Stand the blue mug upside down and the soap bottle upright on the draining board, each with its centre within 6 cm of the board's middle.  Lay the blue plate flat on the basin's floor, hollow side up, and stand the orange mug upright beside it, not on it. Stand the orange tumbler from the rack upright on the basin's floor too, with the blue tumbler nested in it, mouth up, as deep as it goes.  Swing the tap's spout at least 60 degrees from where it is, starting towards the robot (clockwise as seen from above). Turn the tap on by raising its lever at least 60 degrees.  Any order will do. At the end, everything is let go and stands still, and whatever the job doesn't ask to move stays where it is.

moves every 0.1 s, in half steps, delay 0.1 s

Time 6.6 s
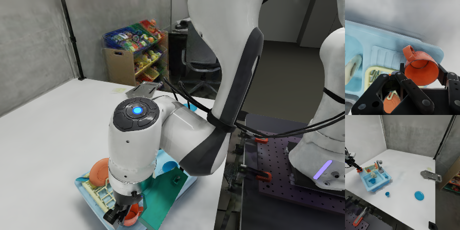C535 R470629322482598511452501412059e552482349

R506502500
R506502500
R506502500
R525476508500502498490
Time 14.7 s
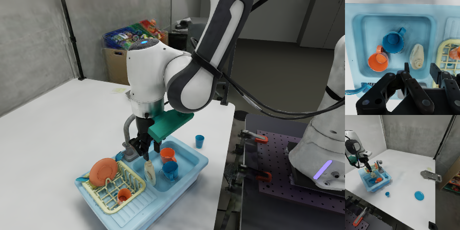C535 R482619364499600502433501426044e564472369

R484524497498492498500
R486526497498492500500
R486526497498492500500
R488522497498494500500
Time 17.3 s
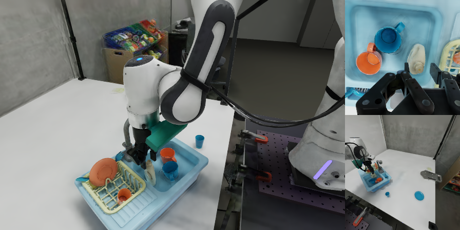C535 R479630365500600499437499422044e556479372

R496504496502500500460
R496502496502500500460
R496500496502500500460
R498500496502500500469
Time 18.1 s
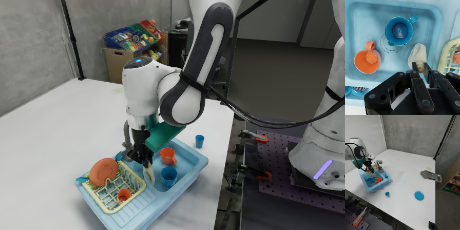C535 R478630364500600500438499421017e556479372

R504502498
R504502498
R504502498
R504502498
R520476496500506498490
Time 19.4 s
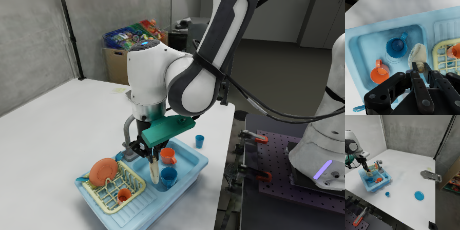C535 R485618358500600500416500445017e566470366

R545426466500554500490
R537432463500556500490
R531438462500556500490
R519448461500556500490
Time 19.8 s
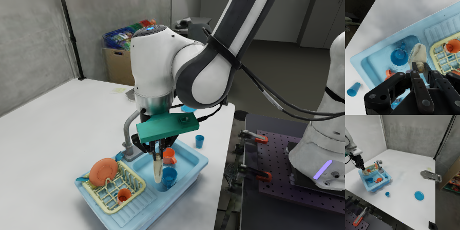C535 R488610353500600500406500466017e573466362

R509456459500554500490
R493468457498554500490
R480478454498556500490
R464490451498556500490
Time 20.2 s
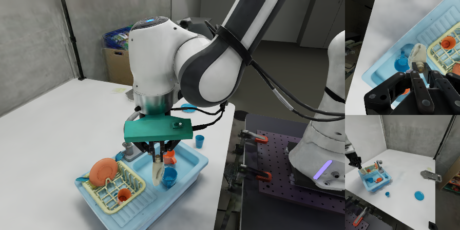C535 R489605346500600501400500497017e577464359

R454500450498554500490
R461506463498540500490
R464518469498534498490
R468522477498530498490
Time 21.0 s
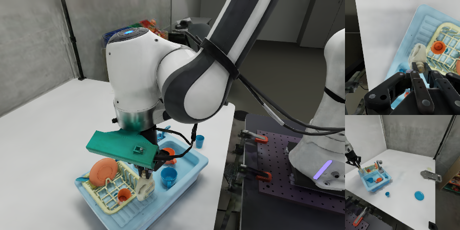C535 R481609336501600500406501534017e569468356

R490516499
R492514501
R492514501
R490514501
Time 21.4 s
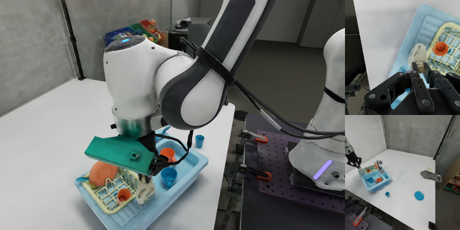C535 R481612335502600500407502537017e566470356

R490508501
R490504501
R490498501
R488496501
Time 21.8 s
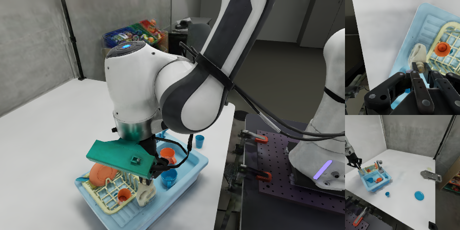C535 R481614335502600500407502537017e565470356

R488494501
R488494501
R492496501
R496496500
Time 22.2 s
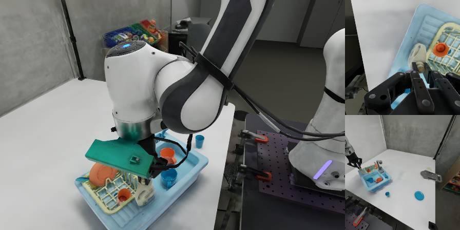C535 R480614335501600500407501537017e565470355

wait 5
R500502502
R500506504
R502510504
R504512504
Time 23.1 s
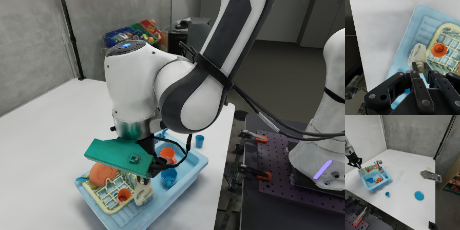C535 R480613335500600500407500537017e565470355

R504512502500500500519
R504512502500500500519
R504508500500500500519
R504508500500500500512
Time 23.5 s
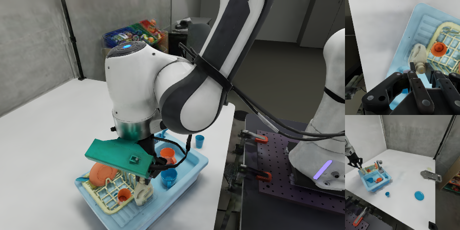C535 R480614336500600500407500537029e565471356

R504506500
R504506500
R506506500
R504504500
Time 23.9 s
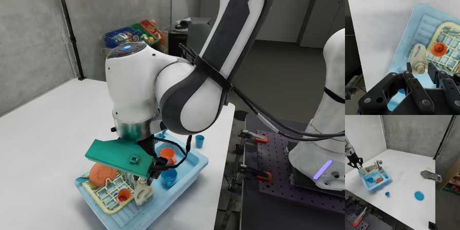C535 R480615336500600500407500537036e564471356

R504502500
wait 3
R514476505
R529452512
R529470536500494500510
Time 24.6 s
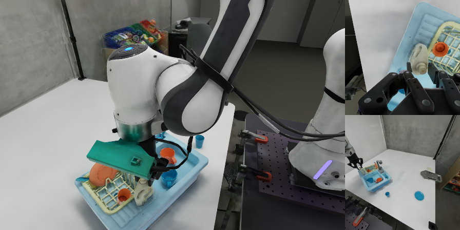C535 R480615336500600500407500537036e565471356

R529492561500490500510
R525508566498486498509
R526530572498484498510
R530540571498484500510
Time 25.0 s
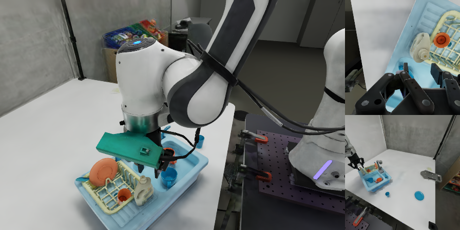C535 R483614343500600501406500534047e567469357

R535550569498482500510
R536556571498482500513
R536558573498482500510
R534558573498482500508
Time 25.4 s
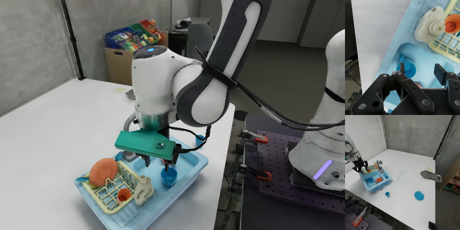C535 R488621353500600501404500528063e566470360

R524540552498486500500
R520536546498486500508
R517532539498486500508
R517532539498486500508
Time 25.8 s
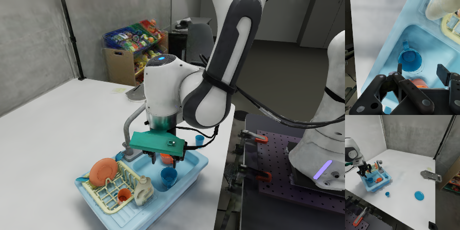C535 R493628362500600501403500523070e563472364

R515530539498488500500
R513526535498490500500
R508518525498492500500
R507518517498492500500
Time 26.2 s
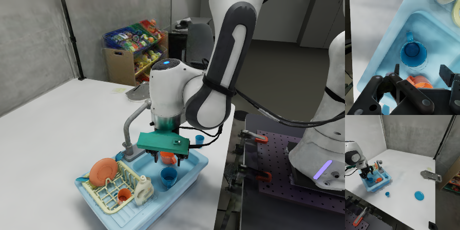C535 R495632367500600501402500519074e561474366

R507516513498492500500
R507518511498494500500
R507520511498494500500
R507520513
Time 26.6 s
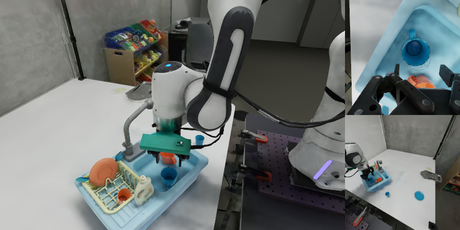C535 R496634368500600501402500518074e559475367

R507518513
R505512510
R503508508
R501504508
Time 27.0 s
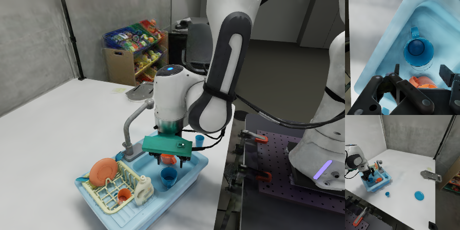C535 R497636368500600501402500517074e558476367

R499502508
R499500508
R499500508
R500500506
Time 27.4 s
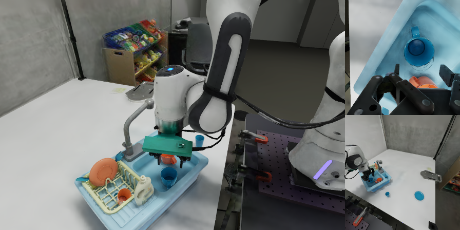C535 R497637369500600500401500517074e558476367

hold
hold
R498500494
R498500494
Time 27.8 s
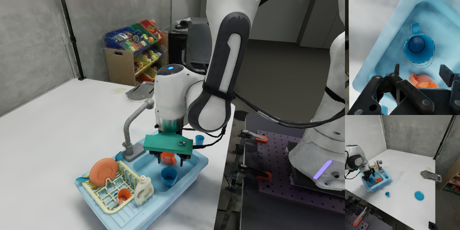C535 R497637370500600500401500515074e558476368

R498500496
hold
hold
hold
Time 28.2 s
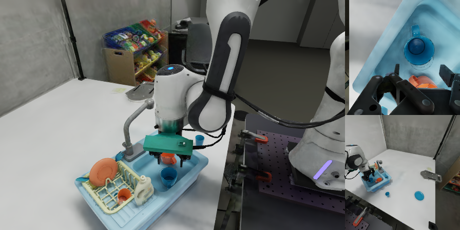C535 R497637369500600500401500515074e558476368

hold
R501496486
R500492476
R501488468
R503486468
R502486474
R500490480
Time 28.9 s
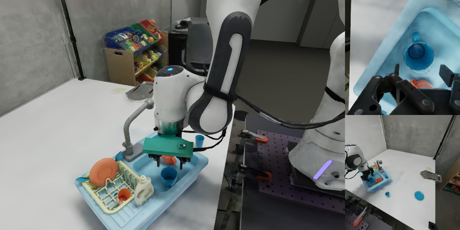C535 R497637366500600499401500514074e558476368

R497492484
R493496483
R491500483
R489502483
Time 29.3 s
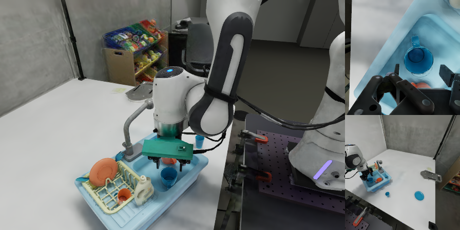C535 R496636364499600499401500513074e558476367

R491504487
R495504492
R496502496
R498502496
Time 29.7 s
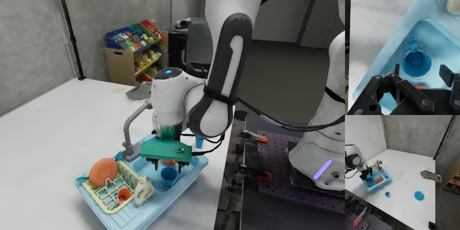C535 R495637363499600499401499513074e557477366

R498500496
R498500496
hold
hold
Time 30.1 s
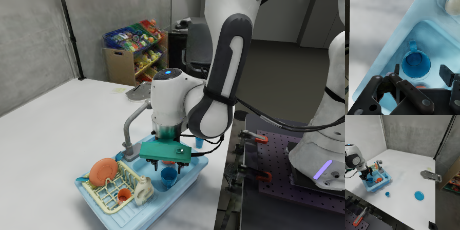C535 R495637362499600499401499514074e557477366

hold
hold
hold
hold
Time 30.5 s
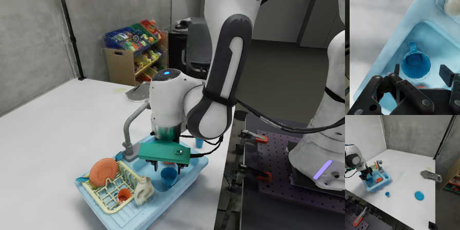C535 R495637362500600500401500515074e557477365

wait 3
R496514502
R490528501
R490540501
R490546501
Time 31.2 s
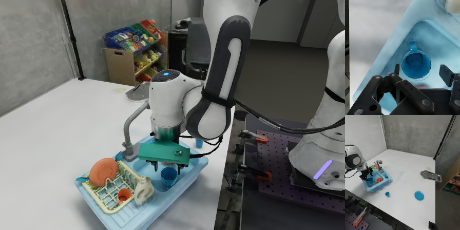C535 R495638362500600500401500516074e556478365

R490542501
R488536501
R488526501
R490516499
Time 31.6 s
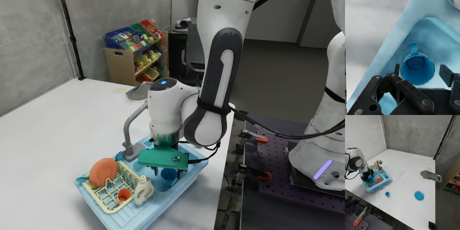C535 R495644363502600500401502516074e552482365

R490508499500498504460
R492504499500498504460
R492502499500498504460
R494502500500498504460
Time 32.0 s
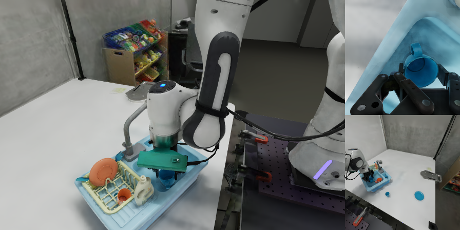C535 R494645363502600500401502516061e551483365

R496502500500498504460
R498502500500498502460
R500502500500498502460
hold
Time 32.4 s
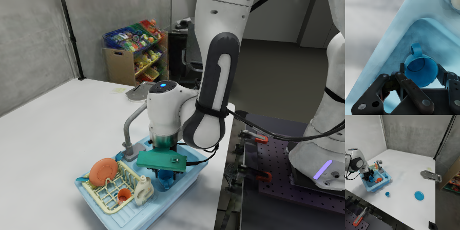C535 R493645363501600500401501516059e550483365

hold
R504502500
R504502500
R520476500
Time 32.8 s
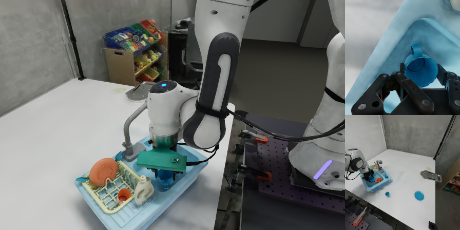C535 R493645363500600500401500515059e551483365

R534450499
R530414496
R520380496
R503354490
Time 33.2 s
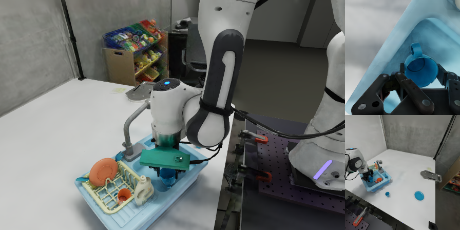C535 R495642362499600500401499515059e553480364

R491344483
R476342476
R462346471498498496490
R443356461
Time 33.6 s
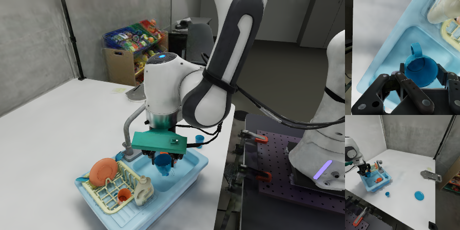C535 R492626360499600501401499514059e564471363

R424368452498496496490
R424394442
R431416434
R439434431498500496490
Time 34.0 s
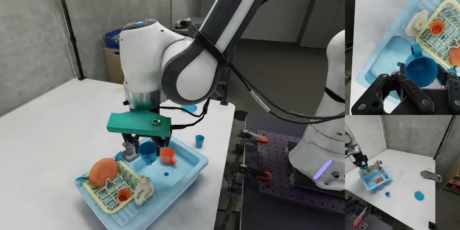C535 R480607354498600501401498511059e571467360

R448454422
R451472414498502496490
R453486408498502494490
R464494429498502494490
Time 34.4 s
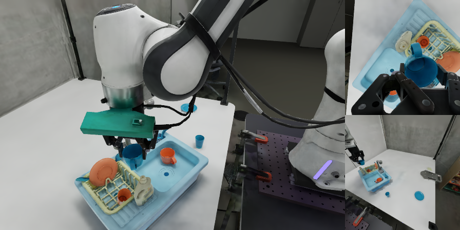C535 R473600344498600501400498509059e570467358

R472510429498504494490
R478522430500504496490
R480530426500504496490
R484546430
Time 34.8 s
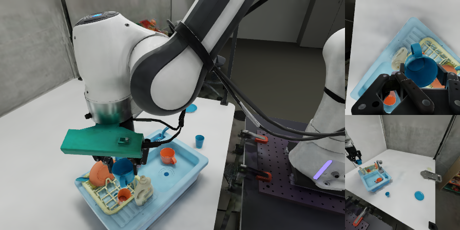C535 R469603331499600500400499507059e565471354

R483556438
R483568457
R484570471
R483552485
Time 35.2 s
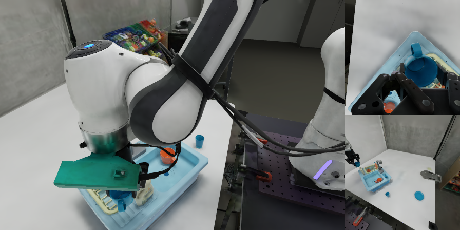C535 R469612322500600499400500506059e559475351

R483544493
R482534499
R484530499
R486526499
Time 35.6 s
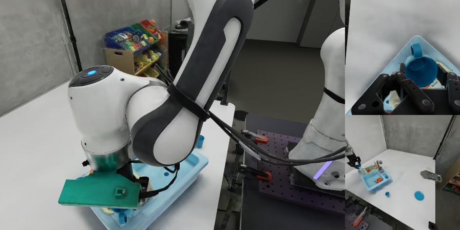C535 R469621321501600499400501507059e554480350

R486516499
R488510499
R490508501
R492508501
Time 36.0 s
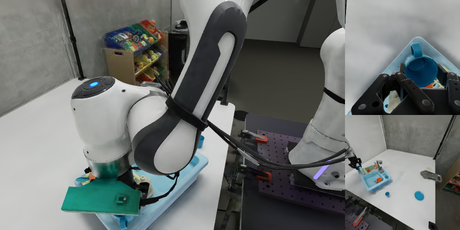C535 R468625321501600499400501507059e552482349

R492508501
R494510502
R494508502
R494504502
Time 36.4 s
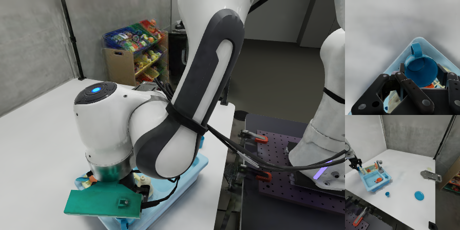C535 R469627321501600499400501507059e551483349

R492498501
R492494501
R490490501
R490490501
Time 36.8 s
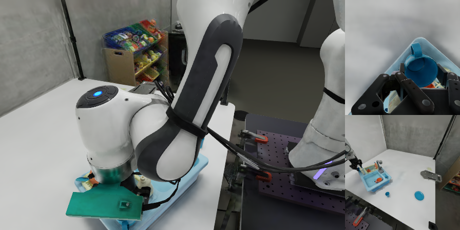C535 R469629321501600499400501507059e550484349

R490490501
R492490501
R496492502
R500494502
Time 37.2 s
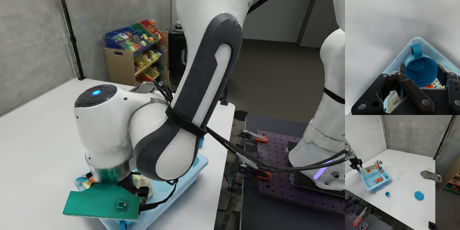C535 R468628321499600499400500508059e550484349

R504496502
R504498502
R504498502
R504498502
R504498500
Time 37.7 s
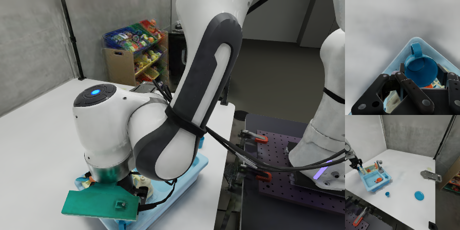C535 R467628321499600500400500509059e550484349

R502498500
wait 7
R498504500
R496512500
R496512500500498500517
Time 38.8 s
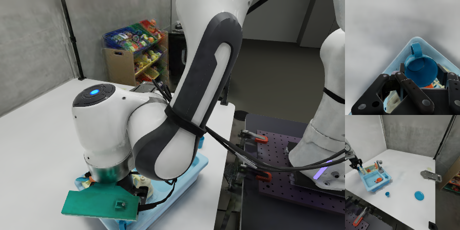C535 R468628321500600500400500509059e550484349

R496512498500498500517
R496512498500498500517
R496512498500498500512
R496512498
